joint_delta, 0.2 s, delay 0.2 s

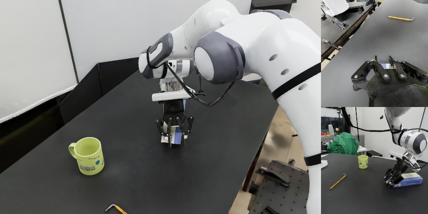R joints -25 58 -10 -77 21 89 23, 464 -229 33, -46 58 -68, 86 47 -18, 45. Camera 147 381 751, 42 -66 -63, -85 -53 0

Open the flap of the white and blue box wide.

R634426451427378549585543
